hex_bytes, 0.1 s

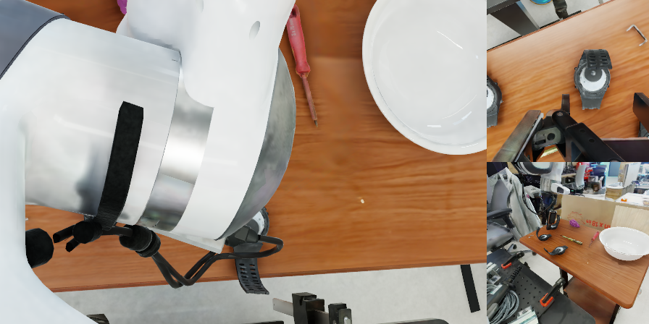R 61 648 70, -8 96 -25, -95 0 30, 67. Camera 719, 27 96 12, 96 -27 0

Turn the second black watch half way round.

8128028588008008003FB
